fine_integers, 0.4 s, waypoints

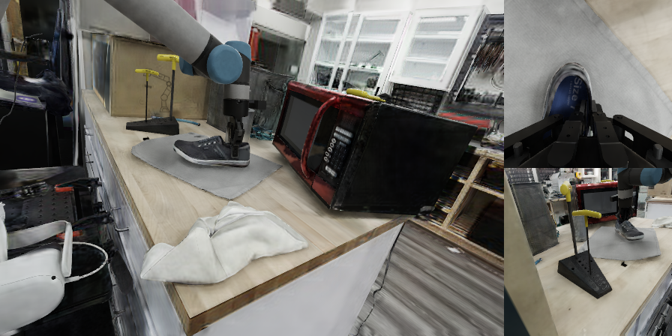R 657 -11 61, 3 -17 -98, -34 -93 15, 5. Camera 240 -592 301, 61 70 -37, 79 -58 18
65663,-1106,6138,29330,-5075,944,473

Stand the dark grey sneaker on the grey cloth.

65508,-1110,5470,29335,-5065,886,0
